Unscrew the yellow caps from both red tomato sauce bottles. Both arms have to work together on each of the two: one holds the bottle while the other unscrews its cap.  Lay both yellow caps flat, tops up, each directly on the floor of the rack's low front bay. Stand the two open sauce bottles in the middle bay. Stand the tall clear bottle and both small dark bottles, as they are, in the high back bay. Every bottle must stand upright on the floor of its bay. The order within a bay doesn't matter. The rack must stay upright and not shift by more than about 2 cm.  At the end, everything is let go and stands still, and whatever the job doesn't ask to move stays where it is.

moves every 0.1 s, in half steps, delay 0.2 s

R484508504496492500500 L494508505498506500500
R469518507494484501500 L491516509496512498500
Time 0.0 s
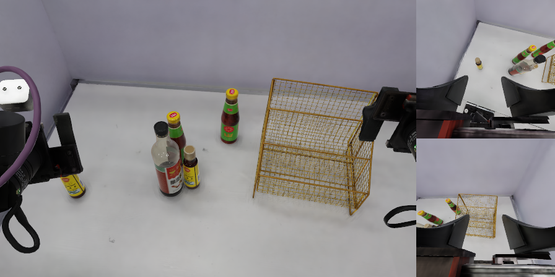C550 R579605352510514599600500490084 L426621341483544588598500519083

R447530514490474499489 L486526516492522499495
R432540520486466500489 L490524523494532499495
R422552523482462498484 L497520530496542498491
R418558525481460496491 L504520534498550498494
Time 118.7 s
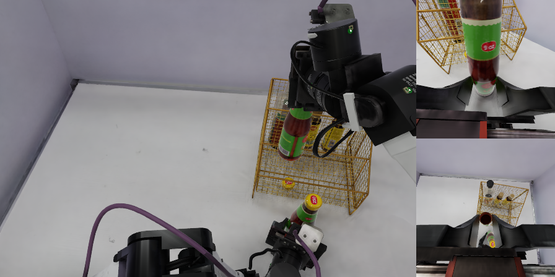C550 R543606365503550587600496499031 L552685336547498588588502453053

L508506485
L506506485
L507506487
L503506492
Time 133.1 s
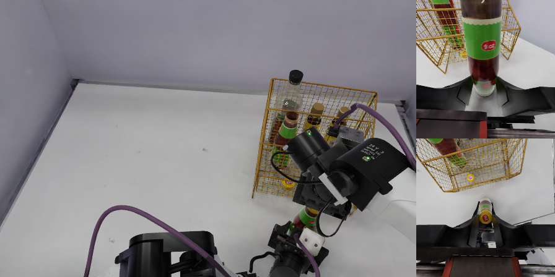C550 R553651331523584550592497461033 L554685334549497587587501451053

R498498502502484500490 L496504500
R496498502500468500490 L496504500
R496498502500454500490 L496504500
R494498501500444500490 L496504500
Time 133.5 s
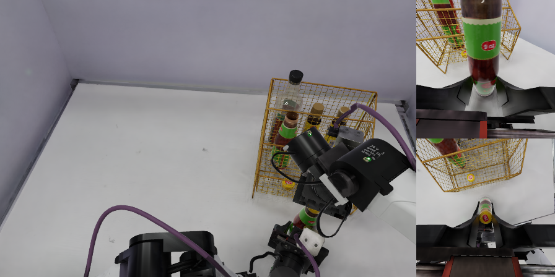C550 R553651331522583551593497463033 L554685334549497587587501451053

R492498501500438498490 L496504500
R490498501498436498490 L496504500
R488498499498434496490 L496504502
R488498499498432498490 L494504503
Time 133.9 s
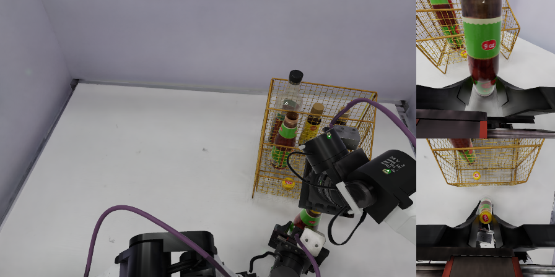C550 R553651332510583555599499484033 L554685334550497587587501450053

R488498497500432498490 L494504503
R488498497500432500490 L494504503
R488498497500432498490 L494504503
R487498495500432500490 L494504503
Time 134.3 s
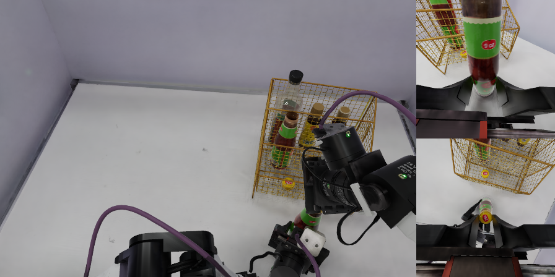C550 R553651332494583555599499512033 L554685334550498586587502450053

R487498495500434500490 L494504503
R487498495500434500490 L494504503
R487498493500434500490 L494504503
R487496493500432500490 L494504503
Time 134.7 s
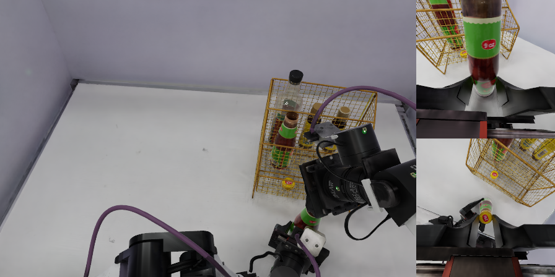C550 R553651332479584551592499539033 L554685334550498586586501450053

R487496493500432500490 L494504503
R487494493498432500490 L494504503
R489492491498434500490 L494504503
R489492491498434500490 L494504503
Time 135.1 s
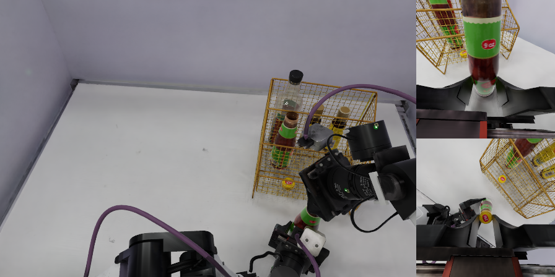C550 R552651332465583543577499564033 L554685334550498586586501450053

R491492489500434500490 L494504503
R491490489500434500490 L494502503
R493490489500434502490 L494504503
R493488489498434502490 L494502501
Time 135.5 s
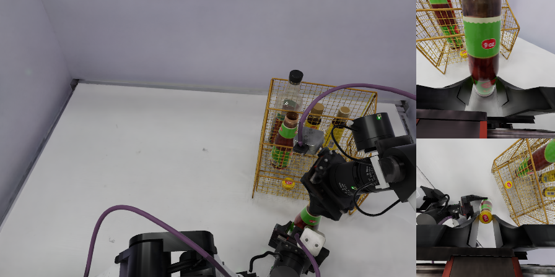C550 R552651332455584531556499583033 L554685334550498586586501450053

R493472489498446504490 L494502501
R493458489498456504490 L494502501
R500442498500482504490 L494502503
R505430506501504506490 L494502503
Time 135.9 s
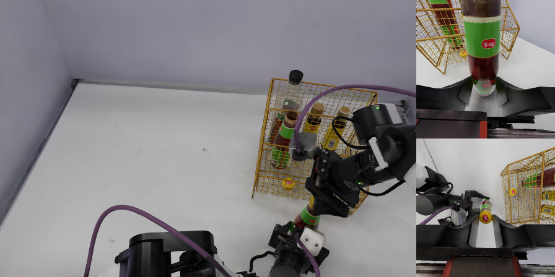C550 R552650332449584517532500595033 L554685334550498586586501450053

R509444513499526506490 L492502501
R514462519495540507490 L492504501
R519482522492550505490 L494504501
R522488532494556505490 L494502501
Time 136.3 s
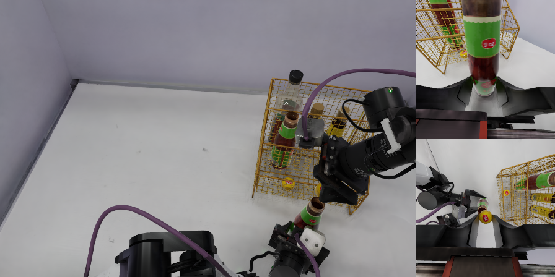C550 R554642334449584521532496595033 L554685334550498586586501450053

R520490538501560506490 L494502501
R520494540503562506490 L496502500
R520500540503562506490 L496502500
R522504540501562506490 L496502500
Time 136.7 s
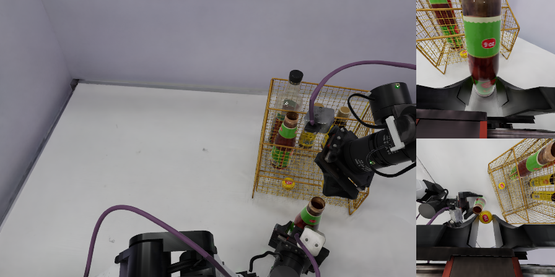C550 R557642338456585530555499584033 L554685334550498586586501450053

R523510542503562506490 L496502500
R523512542503562506490 L496502500
R522512540505564506490 L496502500
R523510542507564505490 L496502500
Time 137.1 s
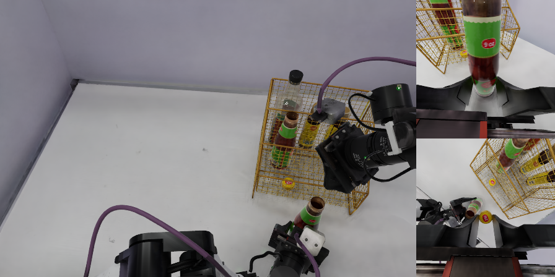C550 R561644342467585541576499565033 L554685334550498587587501450053

R521510542507564505490
R521510542507562505490 L496502500
R521512544507562505490
R521516544506562503490
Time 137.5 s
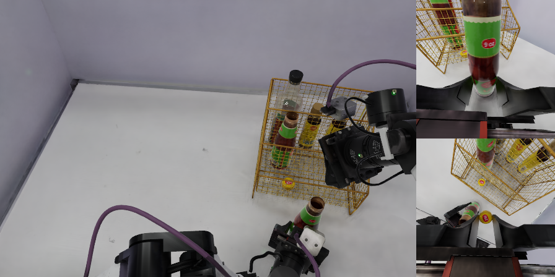C550 R565648346480585548591498541033 L554685334550498587587501450053

R517520540504558504490
R512520539504552504490
R510516533504544504490
R507510525504532504490
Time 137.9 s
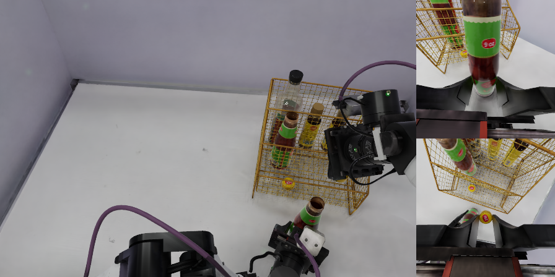C550 R569651350494585553599498515033 L554685334550498587587501450053

R505508524504528502490
R502508522504526502490
R502512522502526502490
R505512524502528502490
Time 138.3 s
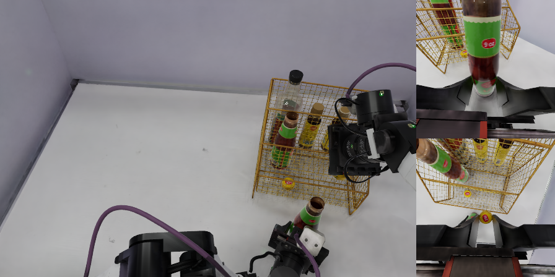C550 R570652352503584554600498499033 L554685334550498587587501450053

R504510522502526502490
R502506518504518502490
R498500514504512502490
R495496513506506501490
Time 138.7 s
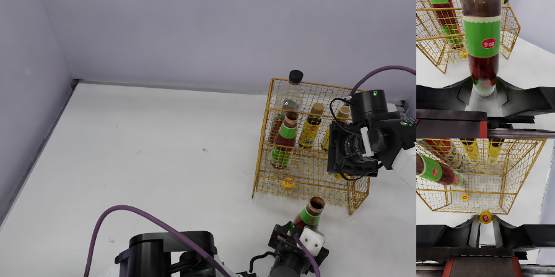C550 R572655354509585552599497487033 L554685334550498587587501450053

R493498511
R493498511
R493498509
R495498507
